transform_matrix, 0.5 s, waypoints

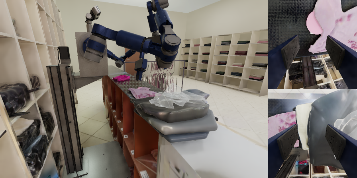R 362 -367 246, 32 0 -95, -1 -100 0, 50. L 384 40 90, -24 -22 -95, 7 -97 21, 49. Camera -55 -997 320, 34 90 -28, 94 -35 0
right matrix: 0.949 -0.010 0.315 0.362 -0.010 -1.000 -0.003 -0.367 0.315 -0.001 -0.949 0.246; gripper: 0.050
left matrix: 0.969 0.072 -0.238 0.384 0.017 -0.975 -0.224 0.040 -0.248 0.212 -0.945 0.090; gripper: 0.049

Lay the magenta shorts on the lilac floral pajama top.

right matrix: 0.879 -0.013 0.476 0.346 -0.013 -1.000 -0.004 -0.407 0.476 -0.002 -0.879 0.319; gripper: 0.049
left matrix: 0.968 0.074 -0.240 0.384 0.019 -0.975 -0.223 0.040 -0.250 0.211 -0.945 0.090; gripper: 0.050
